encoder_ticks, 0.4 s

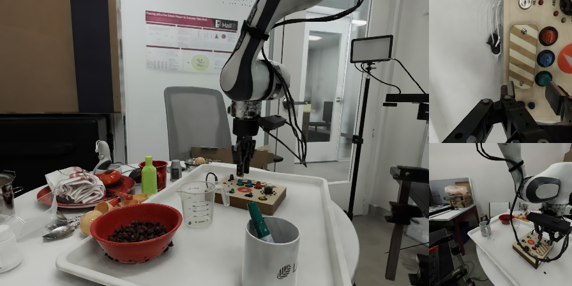R joints -3 48 -17 -107 26 153 -32, 580 -214 69, 1 0 -100, 9 100 0, 38. Camera 358 505 293, 40 -90 -18, -91 -41 2
2015,2592,1858,827,2341,3790,1688,38

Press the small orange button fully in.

2068,2586,1831,867,2326,3731,1745,0
